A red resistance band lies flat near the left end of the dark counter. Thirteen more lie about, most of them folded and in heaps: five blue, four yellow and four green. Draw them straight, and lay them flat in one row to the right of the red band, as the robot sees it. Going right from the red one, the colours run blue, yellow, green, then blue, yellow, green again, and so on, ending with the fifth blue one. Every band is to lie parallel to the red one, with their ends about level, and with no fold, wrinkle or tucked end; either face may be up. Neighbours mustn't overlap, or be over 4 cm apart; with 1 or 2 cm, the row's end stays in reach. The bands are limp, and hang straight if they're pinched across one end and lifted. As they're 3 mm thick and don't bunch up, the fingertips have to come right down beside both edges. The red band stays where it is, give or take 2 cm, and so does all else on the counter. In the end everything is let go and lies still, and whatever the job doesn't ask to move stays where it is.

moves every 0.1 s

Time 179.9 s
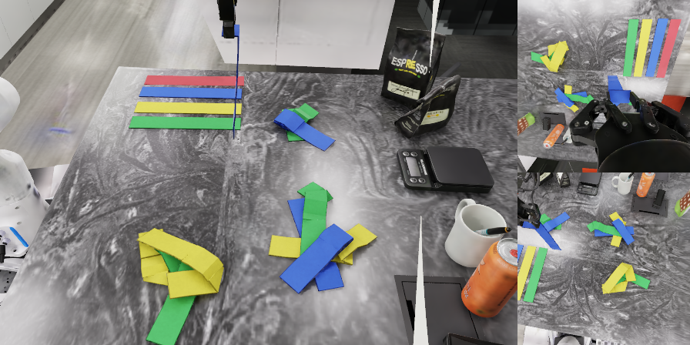C544 R485602452500600499501501600049e372557428

R554518521
R552520523
R540515519
R526523517
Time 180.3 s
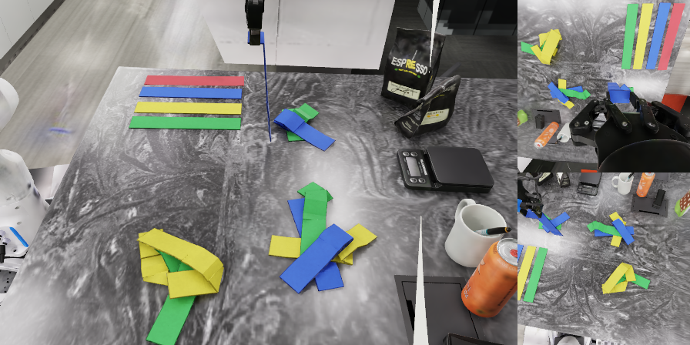C544 R497608456499600500501500600049e384560428

R513531515
R493531511
R475529508
R471520505
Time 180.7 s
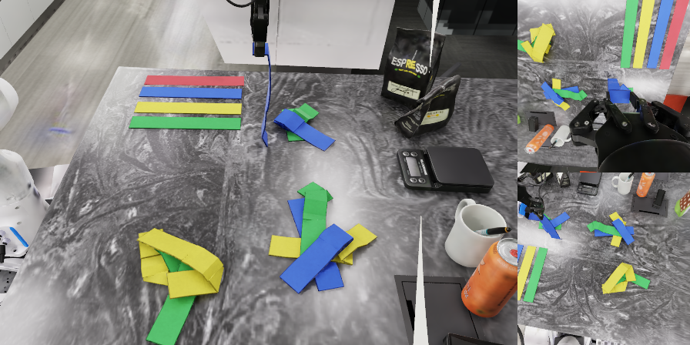C544 R499615459499600500501500600049e385561428

R459512503
R452506502
R450504502
R447506500
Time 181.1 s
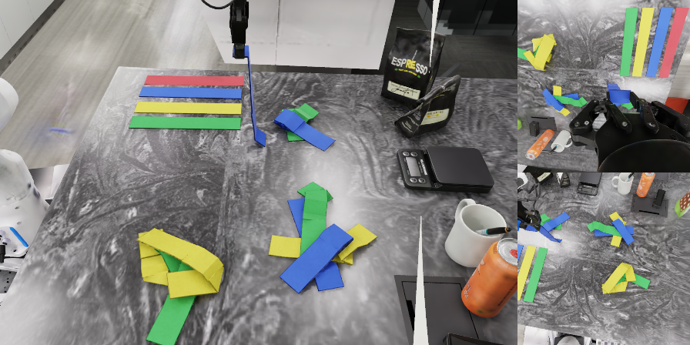C544 R487617460498600499500501600049e373557429

R446509499
R450512499
R453520499
R455528499
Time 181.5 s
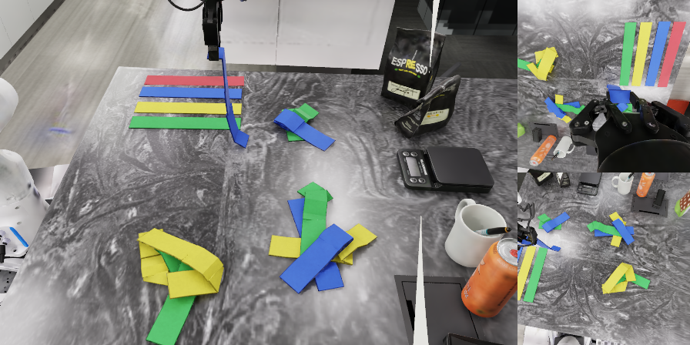C544 R473619460498600498501502600049e359555430

R456534499
R457538499
R459540499502499498490
R460540499503499498490
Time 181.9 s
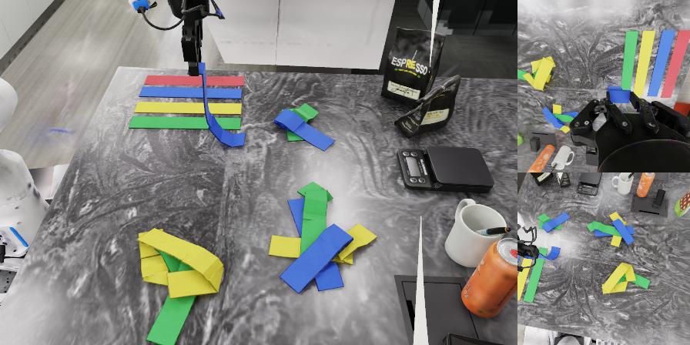C544 R462629460498600497502503600049e348555430

R469531500503499498490
R470530500503499498490
R469531500503499498490
R466536501503499498490
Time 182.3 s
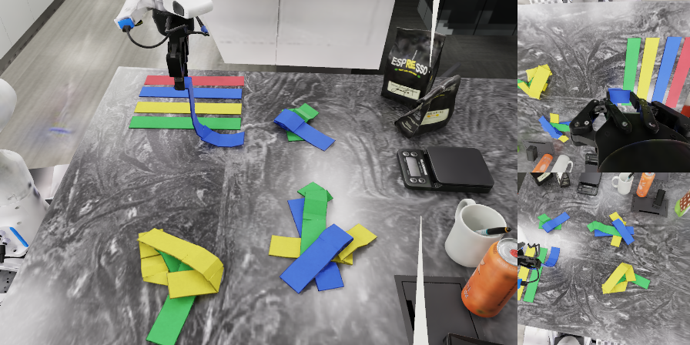C544 R454638460498600497502503600049e341556430

R472529501503499498490
R471530501503499497490
R470531502503499497490
R466535502503499497490
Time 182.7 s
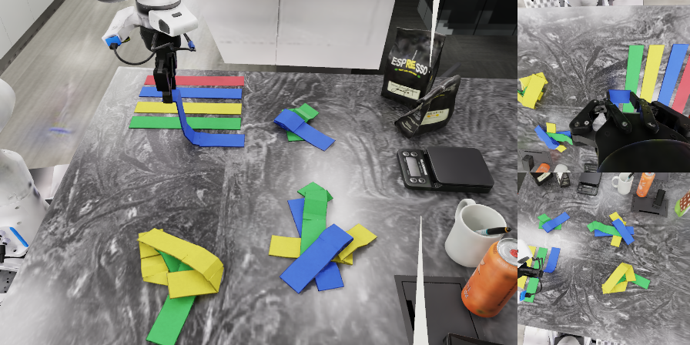C544 R446647460498600498502502600049e334557429

R472528502503499498490
R471529502503499497490
R471531502503499497490
R467536502503499497490
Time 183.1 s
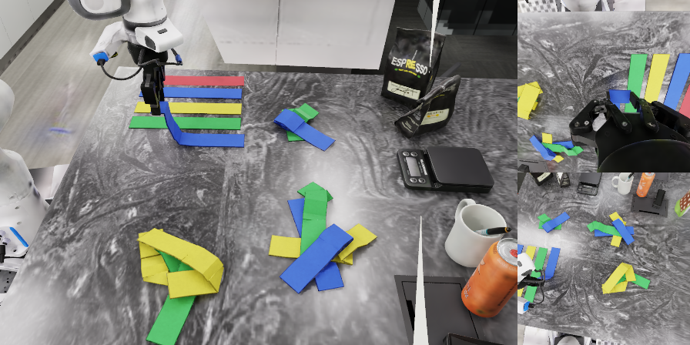C544 R438655460498600498502502600049e328559429

R473529502502499498490
R472530502502500498490
R472531502503500498490
R468536503503500498490
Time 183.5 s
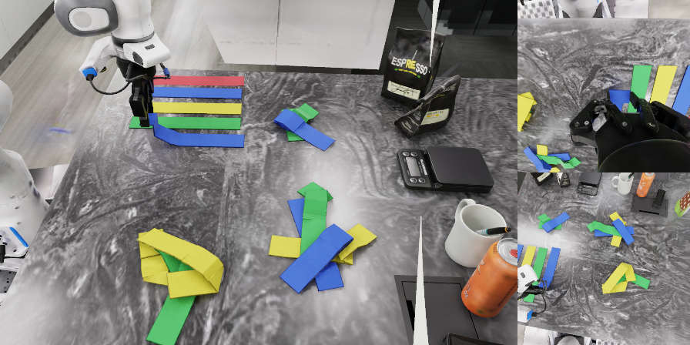C544 R431663460498600497501503600049e323561428

R475528503503500497490
R475530503502500497490
R474531503503501497490
R478527503503501497490
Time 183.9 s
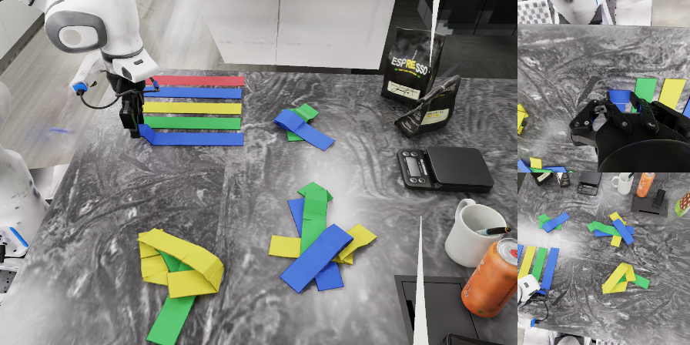C544 R423673460498600498500502600049e318563426

R480521503502501498490
R483515503502501497490
R488509503502502498490
R492506504503502498490
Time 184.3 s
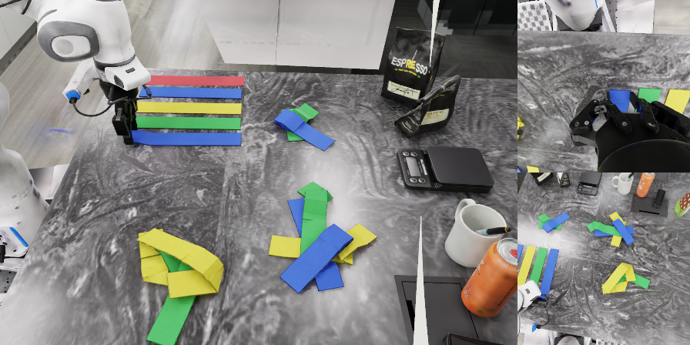C544 R419677459498600498500502600049e315564425

R495504504503502498490
R497503504503501498490
R497503504502501498490
R497503504
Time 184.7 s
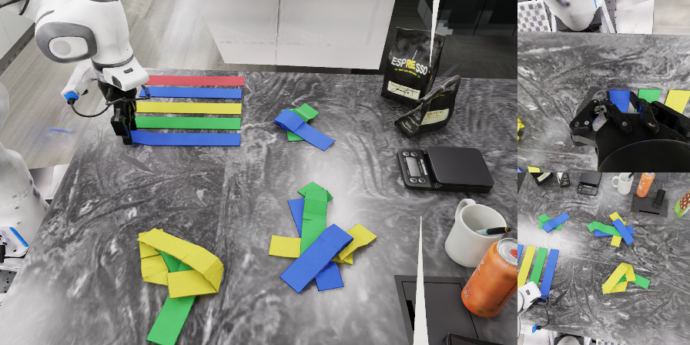C544 R418677460499600498501502600049e314565424

R497503504502501499517
R498502503502501499517
R499500501501500500517
R500499500500500500512
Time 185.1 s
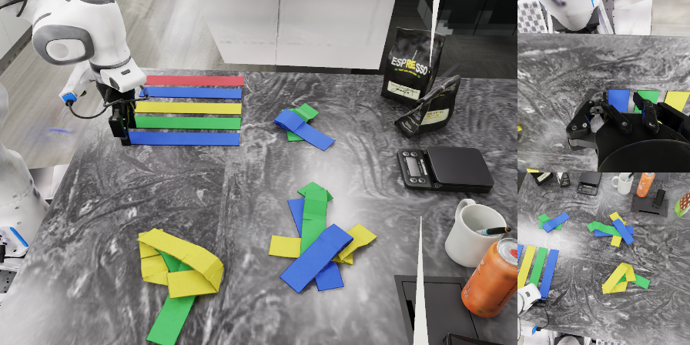C544 R418677461500600500501500600065e313565424

R501498500
R501497500
R501485500
R500473500e486509502
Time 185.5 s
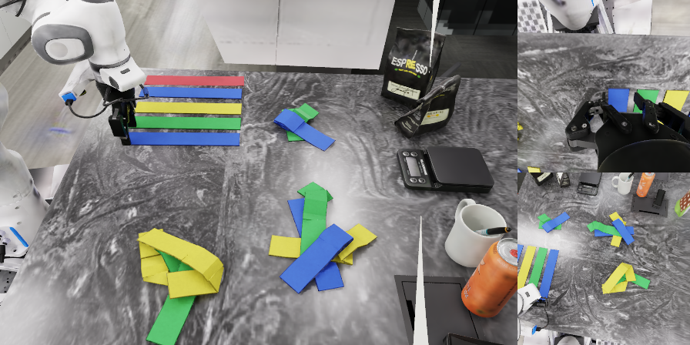C544 R418676461501600500501500600066e312566423

R500450500e478514501
R500432499
R501443496
R501461493
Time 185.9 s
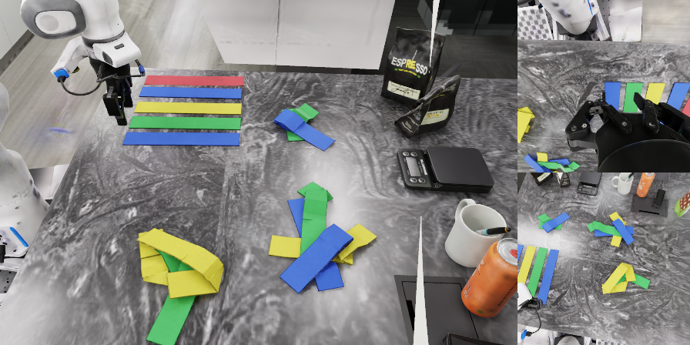C544 R418662463502600502501498600066e306570422

R500482491
R500493490497500503500
R501496490497500503500
R501496491497500503500
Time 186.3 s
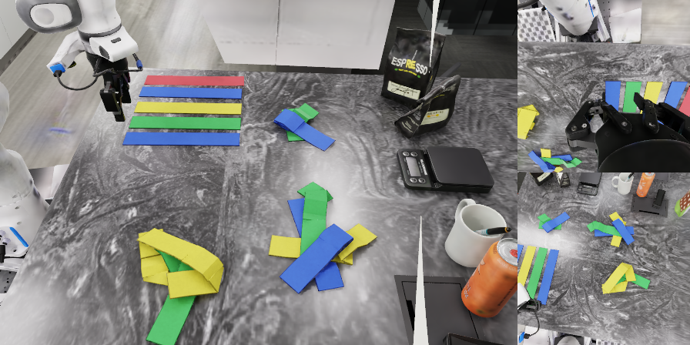C544 R417660462502600501502499600066e304571422

R502496493498499503500
R502496497
R502498500
hold
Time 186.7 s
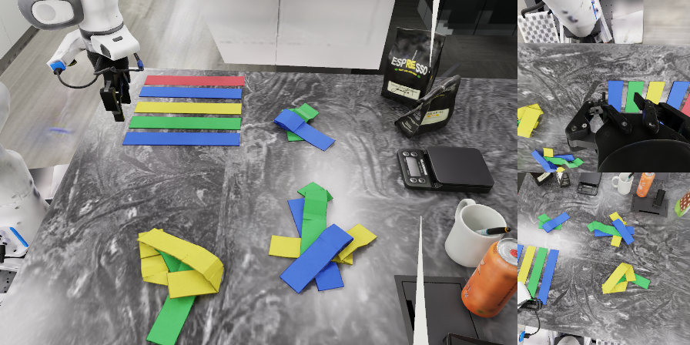C544 R418658460500600500502500600066e305571423

hold
hold
hold
hold
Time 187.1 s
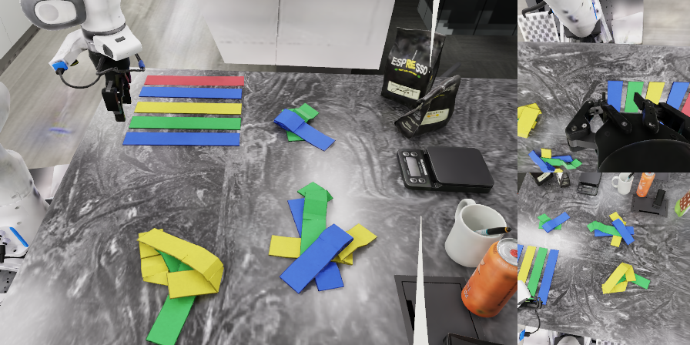C544 R418659460499600500501500600066e307569424

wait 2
R505499494500502499500e500500501
R519497478498507499500e510493505
R539495452495513498500e524485511
R558494424492521498500e542475516
R570497397490527499500e560468516
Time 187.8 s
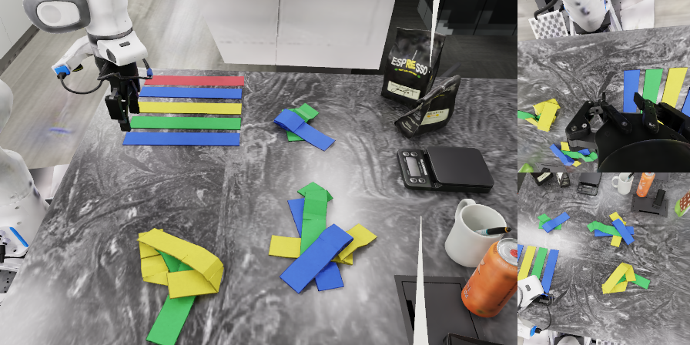C544 R428656444501600493513507599066e311567426

R570502376488530500500e573465513
R551506411492522501500e561472507
R542510406491522501500e562476501
R533511404490522501500e558481496
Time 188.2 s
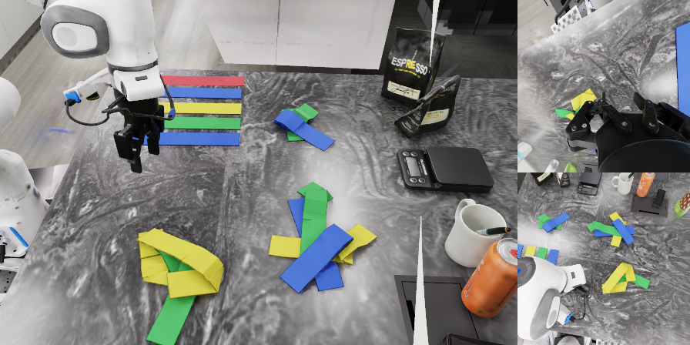C544 R441656409497598482536518592066e327559429

R525510401489521500500e552485493
R518509422492517500500e542489493
R513507457495511499500e528493494
R512504487497506498500
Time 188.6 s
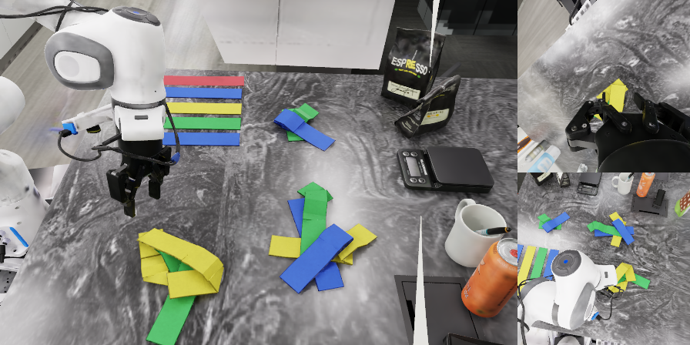C544 R443658384491597476549526583066e338556427

R511502503498502497500
R509500507499501497500
R508500508499501497500
R508501508499501497500
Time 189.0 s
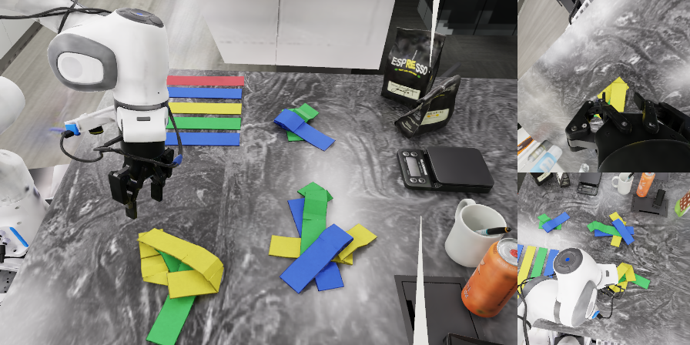C544 R444658384491596475550526583066e339556427

R507501507
R504502505
R501502503
R500502501
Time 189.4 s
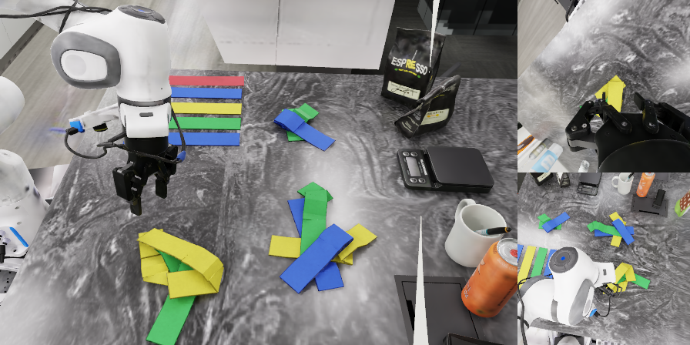C544 R446658385493596475551526582066e340556426

R499502500
R499502499
R498501499
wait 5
R498514496
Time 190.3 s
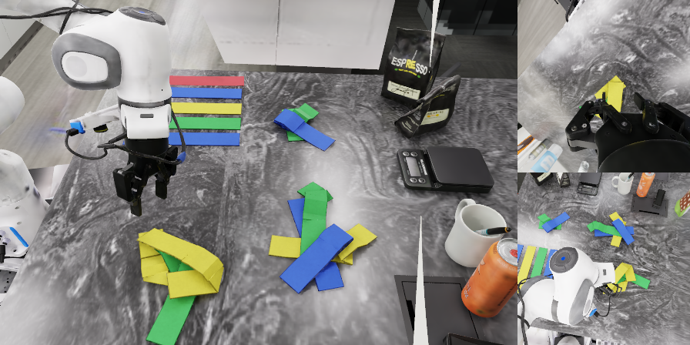C544 R446659385493596474551526582066e340556426

R497525493500500499500
R497530492
R497531491501500499500
R498528492
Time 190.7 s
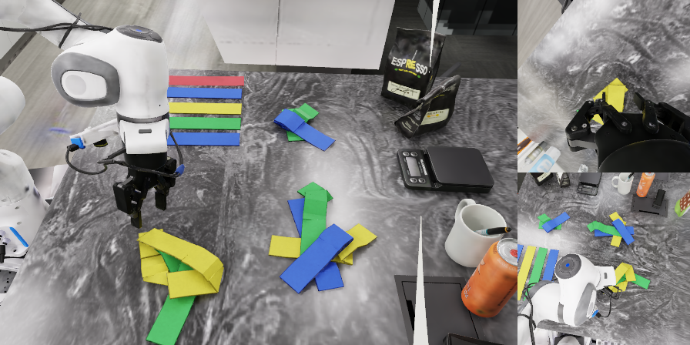C544 R445667384494596474551525583066e342556426

R499524492
R499518493
R500515494
R501512495
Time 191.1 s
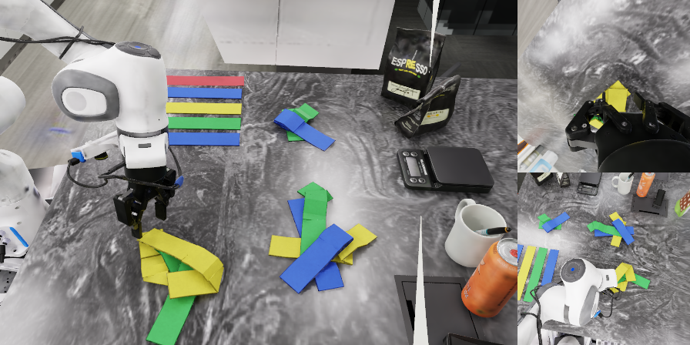C544 R444672383495597475550524583066e344555425

R501511495
R500510495
R500509495
R500508495
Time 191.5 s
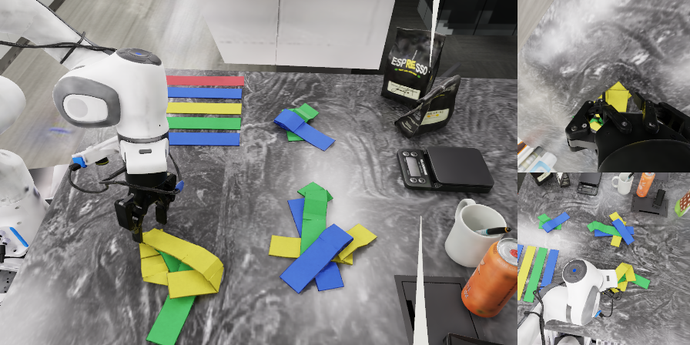C544 R444675382495597475550524583066e346555425

R501506496
R501505496
R501504496
R500503496
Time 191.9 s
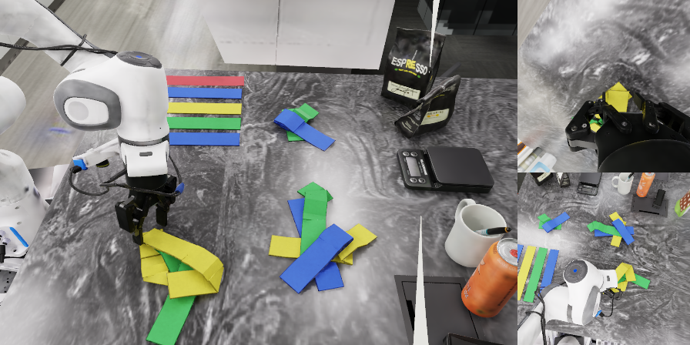C544 R444676382495597475550524583066e347555425

R500503497
R500502497
R501502497
R501502497
R501502497
R501502498
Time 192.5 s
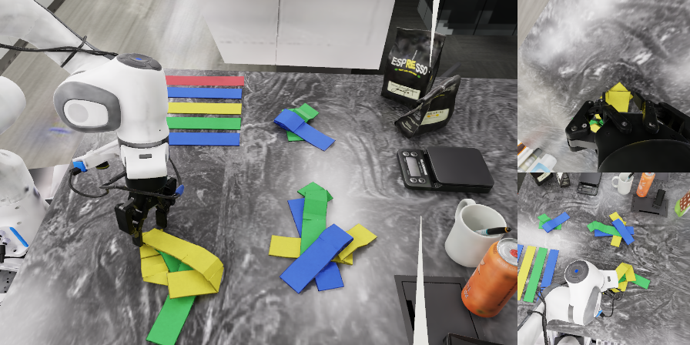C544 R444677381495597475551524583066e347555424

R501501499500500500460
R501499499500500500460
R501498500500500500460
R499499499500500500460
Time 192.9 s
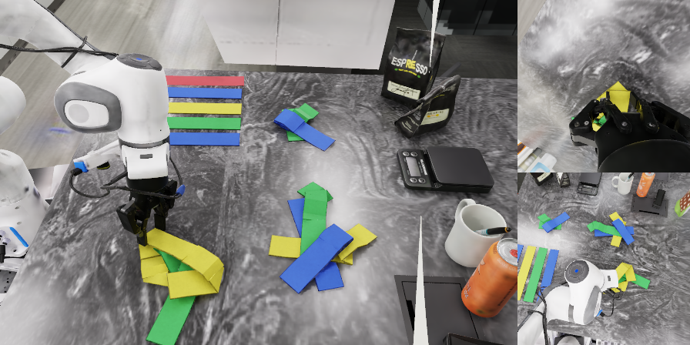C544 R445676381495597475551524583050e347555424

R498500499500500501460
R498499499500500501460
R498499499500500501460
R498499499
R498499499
R498499499
R498499499
hold
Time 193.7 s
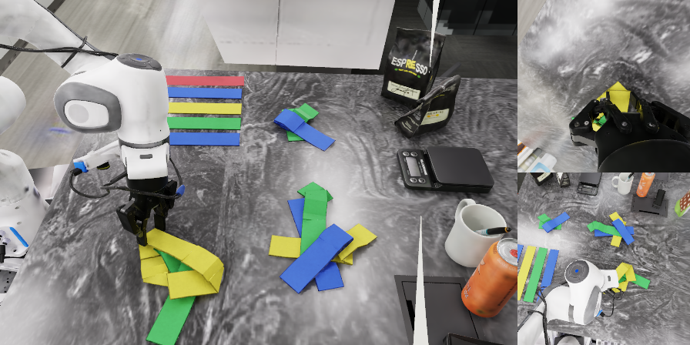C544 R445676381495597475551524583050e347555424

hold
hold
hold
hold
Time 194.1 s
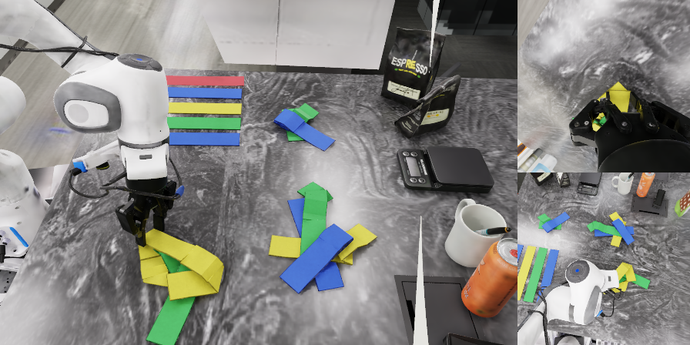C544 R444676381494597475551524582050e347555424

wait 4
R501495502
R501490504
R502479507
R503469510
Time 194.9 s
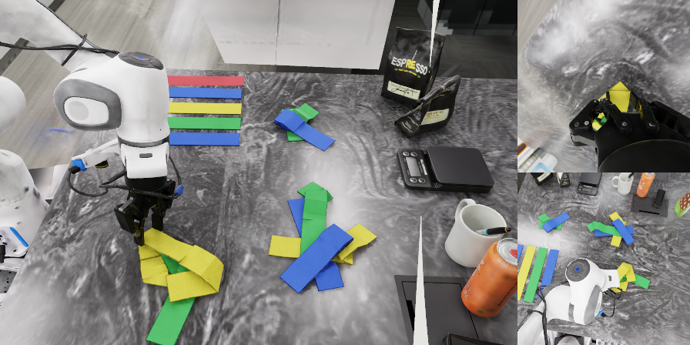C544 R444674380493596474550526582050e346555425

R510454507
R517443503
R522434498504496498490
R526430495506493499490
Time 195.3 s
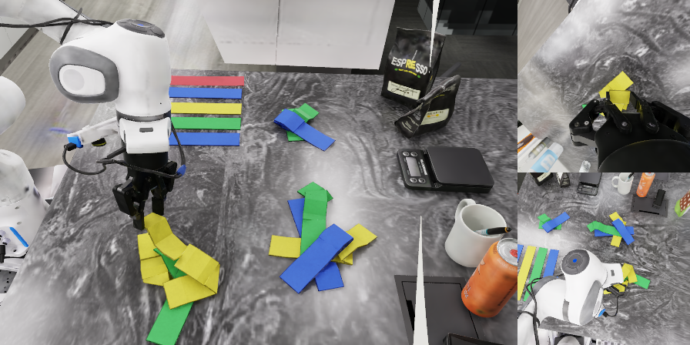C544 R447658378493596474549526583050e342555425

R528429492508490499490
R530429490509488500490
R532429490509488500490
R534430490509487501490
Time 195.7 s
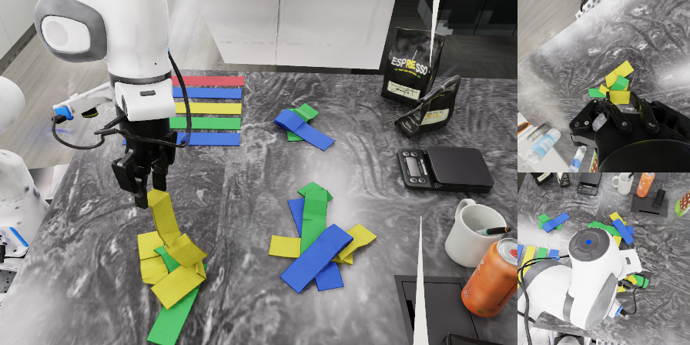C544 R453636372496598479539521590050e343555424

R537433494509487501490
R539437498509487501490
R540442508509487501490
R541446517509487500490
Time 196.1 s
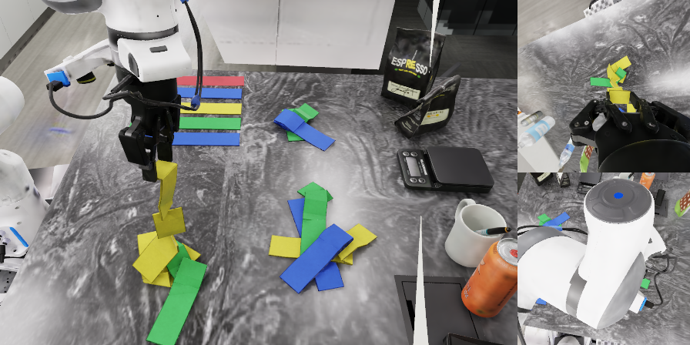C544 R460617370497599486528515595050e349555421

R541452529509486500490
R540456538509486500490
R537464541508486499490
R534469541508486499490
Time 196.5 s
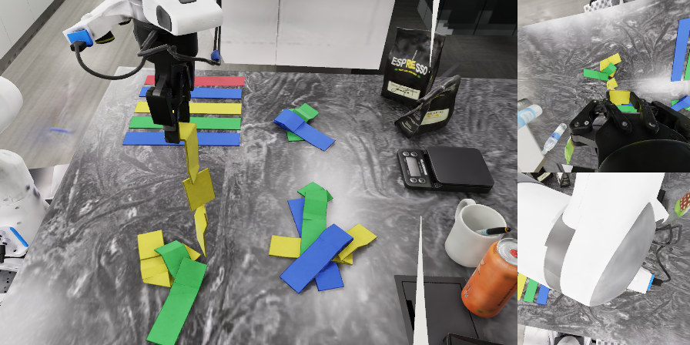C544 R468605378498600492515508599050e357555420

R528477534508487499490
R523482529508487499490
R518488520506490498490
R514492514504494498490
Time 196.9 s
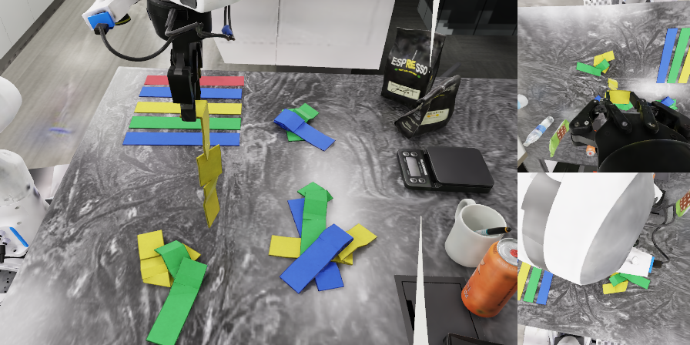C544 R472600384499600497504503600050e361555419

R511495511503497498490
R509496510503498499490
R509497510503498499490
R509497510502499498490
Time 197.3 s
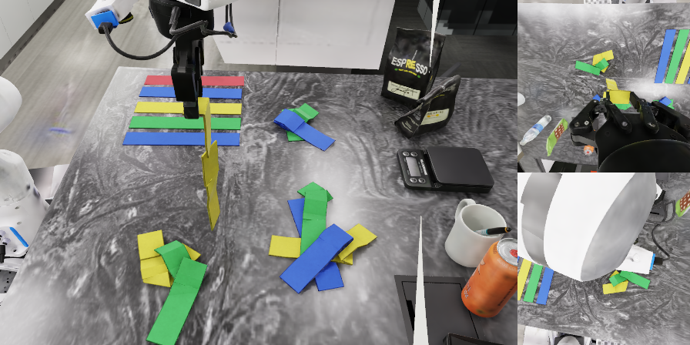C544 R473600385499600499502501600050e362555419

R508498508
R505498505
R504499503
R502500501
